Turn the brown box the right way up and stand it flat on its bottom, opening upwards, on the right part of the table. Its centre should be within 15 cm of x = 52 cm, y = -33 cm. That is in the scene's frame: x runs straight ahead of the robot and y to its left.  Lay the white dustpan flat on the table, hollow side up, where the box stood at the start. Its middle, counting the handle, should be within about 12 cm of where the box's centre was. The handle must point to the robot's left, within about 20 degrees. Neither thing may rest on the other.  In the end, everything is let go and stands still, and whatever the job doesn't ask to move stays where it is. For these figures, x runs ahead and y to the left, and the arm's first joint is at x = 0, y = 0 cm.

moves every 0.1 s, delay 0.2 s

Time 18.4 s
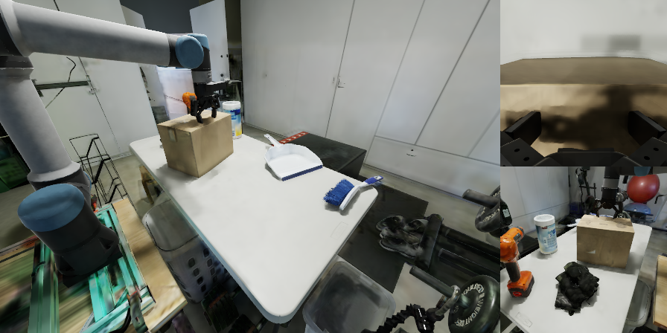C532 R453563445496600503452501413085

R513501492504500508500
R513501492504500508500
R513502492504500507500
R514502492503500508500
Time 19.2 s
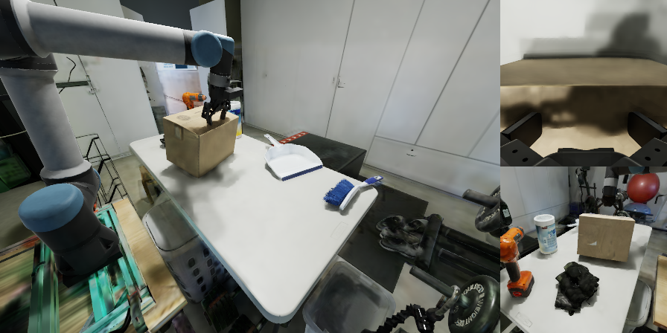C532 R463563439476596514452500413085

R514503492503500507500
R513503493503500506500
R513504493502500504500
R513504493502500504500
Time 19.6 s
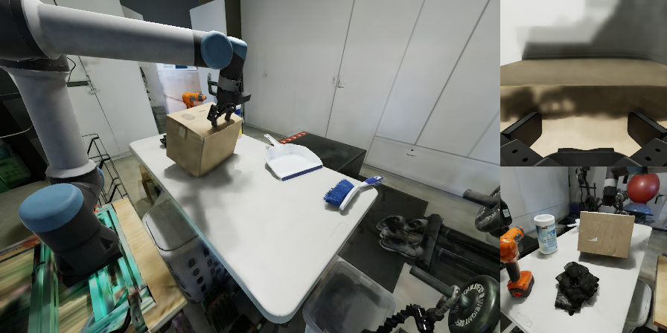C532 R467564436468593517452500413085

R513504493502500504500
R514505493502500504500
R513505493502500503500
R513505493502500504500
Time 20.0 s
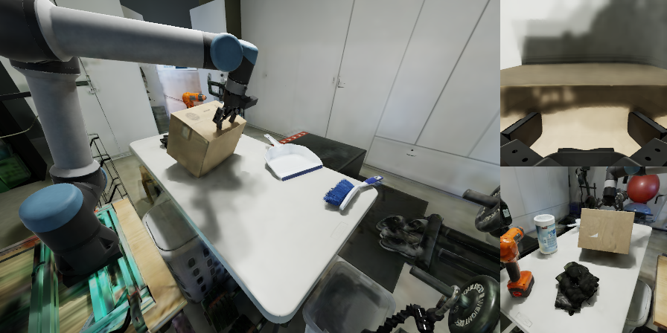C532 R471566434465591520451500413085

R513506493502500504500
R513506493502500504500
R513507493502500503500
R512506493
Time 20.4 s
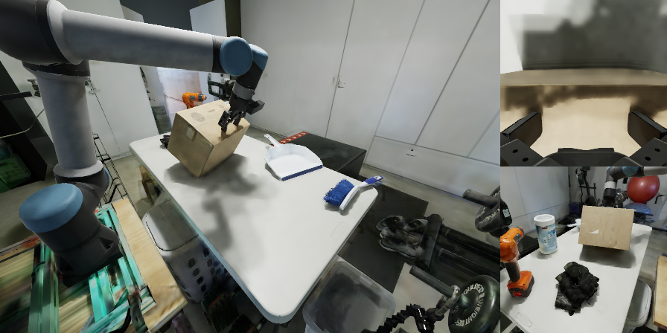C532 R476568431461589522451500413085

R513507493
R513506493
R513507493
R513507493
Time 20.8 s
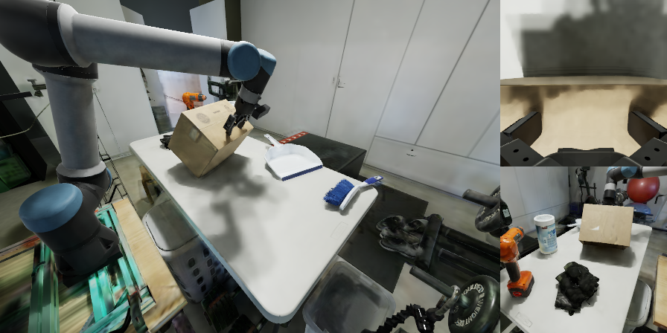C532 R481570429459588523451500413085

R513508493
R513507493
R513505493499500498500
R514503493498500497500
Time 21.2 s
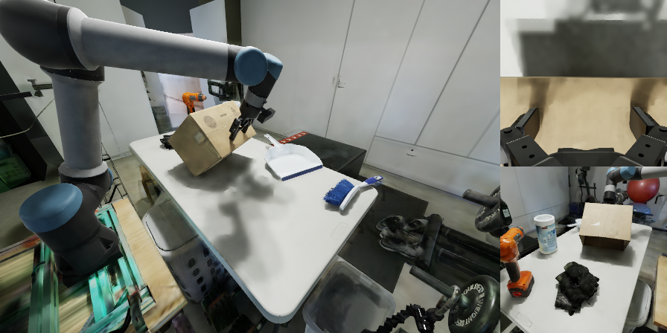C532 R485573426459588523451500413085

R515503492498500496500
R516503492498500496500
R515503492498500496500
R515502492497500496500
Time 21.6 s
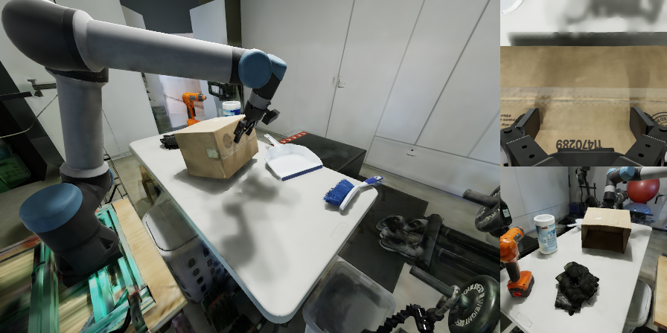C532 R490574423463590521451500413085

R515500492497500496500
R516499492497500495500
R513494493496500493500
R511490494495500492500
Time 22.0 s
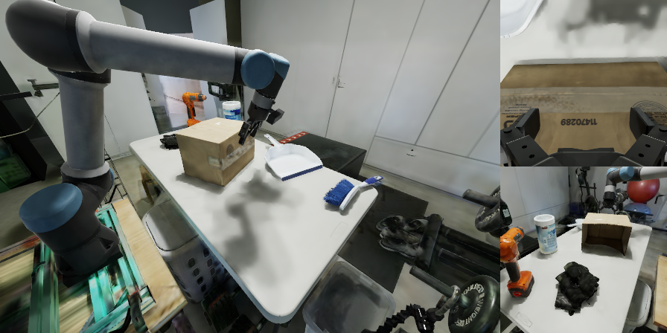C532 R495574421467592518452500413084

R507485496495500491500
R506484497495500491500
R504482498495500490500
R504482498495500490500
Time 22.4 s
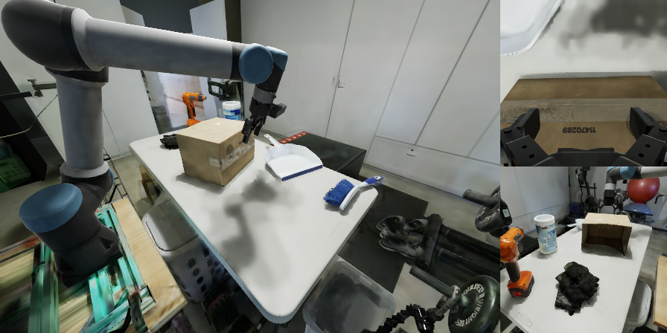C532 R498571419476596513452500413084

R502482499495500489500
R501482499494500488500
R498482501492500485500
R496482502491500484500
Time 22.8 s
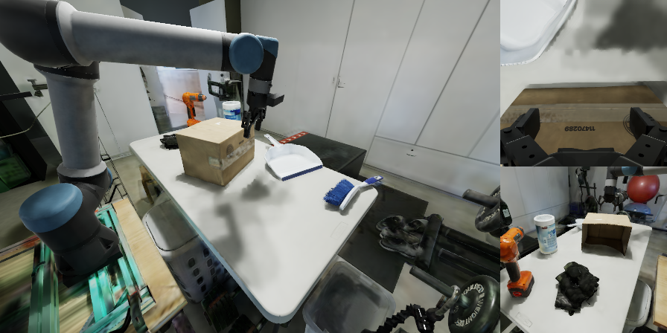C532 R499565418491599505451500413084

R494483503491500483500
R494483503491500483500
R494483503491500483500
R495483503491500483500
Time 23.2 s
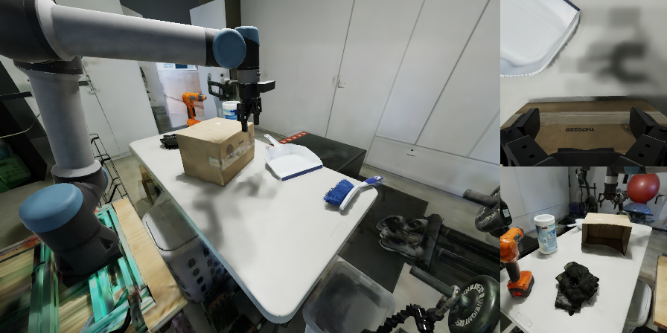C532 R498560419509599495451500413084

R495483503491500484500
R494483503491500484500
R495488502494500489500
R497493501498500495500
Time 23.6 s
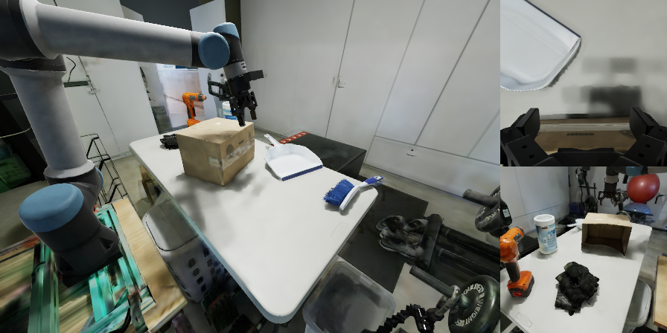C532 R496554420530594482451499413084

R499497500
R499497500
R499497500
R500497500
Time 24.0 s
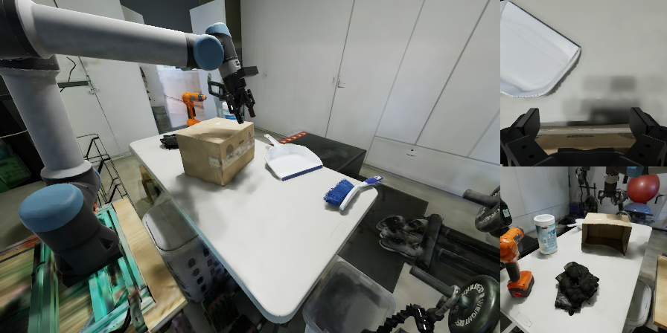C532 R496554420532593482451500413085

R500498500
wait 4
R498500505499500499500
R491503519497501499500
R480507540493502497500
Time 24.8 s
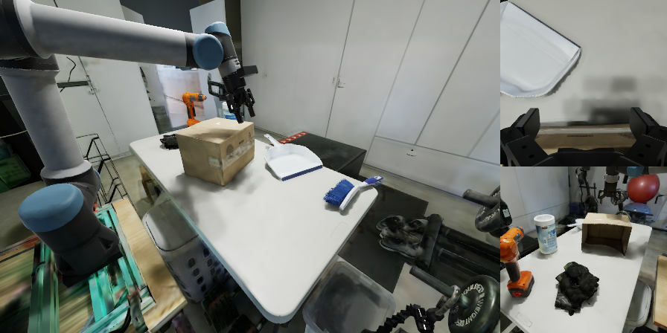C532 R496553421532593482451500413085

R468511561490502495500
R456512576488502492500
R445512586488501488500
R435511590489500484500
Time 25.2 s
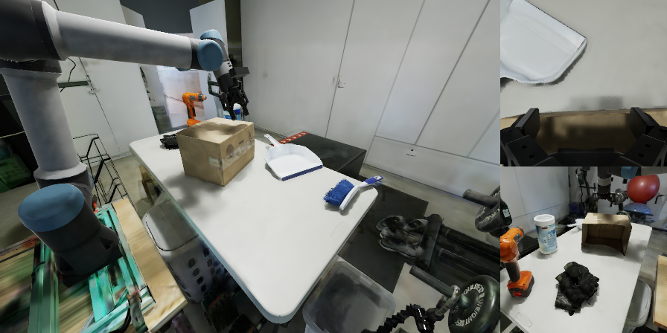C532 R486556439537588471449494414085

R428510589491498481500
R426508583493496481500
R430507571495495482500
R441505555497495485500
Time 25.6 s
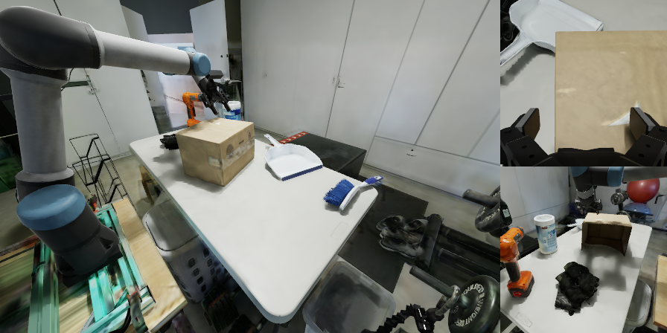C532 R458558474558572463450496414085

R461505535499496490500
R482504516500498496500
R496504505
R500503501
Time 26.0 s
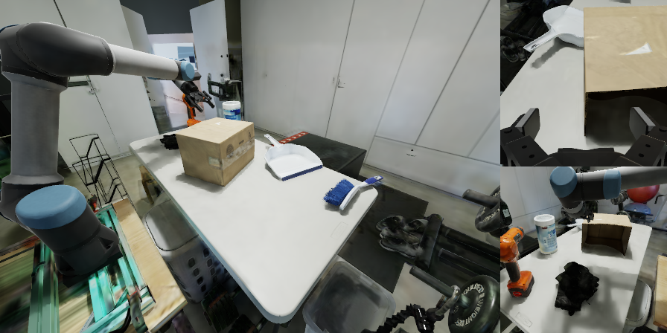C532 R445559486568564465453501412085

R500503501
R500503500
R500503500
R500503500
R500502500
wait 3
